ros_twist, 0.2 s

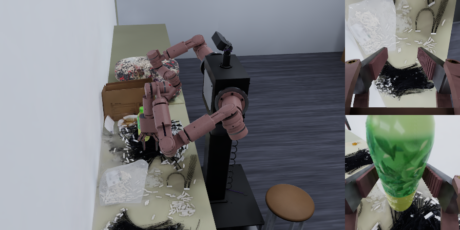R 416 82 276, 66 67 -34, 71 -70 2, 61. L 382 322 304, 0 0 -100, -99 14 0, 53. Camera 401 1561 1343, -8 -82 -56, -99 10 0

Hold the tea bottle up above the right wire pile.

right_twist: {linear: {x: -0.062, y: 0.239, z: -0.075}, angular: {x: -0.03, y: 0.02, z: 0.31}}
right_gripper: {position: 0.020}
left_twist: {linear: {x: 0.000, y: 0.000, z: 0.000}, angular: {x: 0.00, y: 0.00, z: 0.00}}
left_gripper: {position: 0.052}
